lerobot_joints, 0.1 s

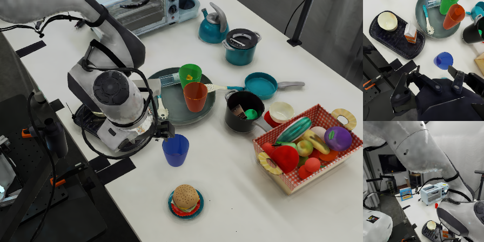R joints 42 4 -71 -151 57 153 46, 398 -199 132, 31 19 -93, 78 -61 14, 88. Camera 102 -756 982, 37 51 -78, 81 -58 0
{"j1.pos": 41.6, "j2.pos": 4.0, "j3.pos": -70.6, "j4.pos": -151.4, "j5.pos": 56.9, "j6.pos": 153.2, "j7.pos": 46.4, "grip.pos": 100}

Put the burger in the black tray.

{"j1.pos": 39.7, "j2.pos": 19.5, "j3.pos": -69.3, "j4.pos": -143.7, "j5.pos": 47.4, "j6.pos": 145.7, "j7.pos": 51.6, "grip.pos": 100}
